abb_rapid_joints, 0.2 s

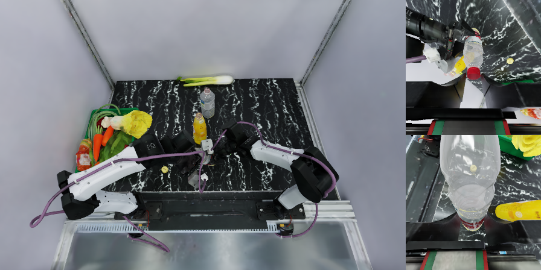R joints 41 87 47 -5 -45 -48, 210 10 103, -8 86 -51, 96 20 19, 54. L joints -63 70 75 -66 -3 83, 170 78 238, 28 -41 -87, -50 71 -49, 39. Camera -176 9 958, 51 2 -86, 0 -100 -2
T_ROB_R: MoveAbsJ [40.7,86.9,47.0,-5.5,-44.6,-47.9], vmax, fine, tool0;
T_ROB_R: g_MoveTo 53.8;
T_ROB_L: MoveAbsJ [-62.8,69.8,75.3,-66.1,-3.0,83.3], vmax, fine, tool0;
T_ROB_L: g_MoveTo 38.5;

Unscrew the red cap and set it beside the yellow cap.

T_ROB_R: g_MoveTo 41.2;
T_ROB_L: MoveAbsJ [-62.8,69.7,75.3,-66.2,-2.4,83.4], vmax, fine, tool0;
T_ROB_L: g_MoveTo 38.4;
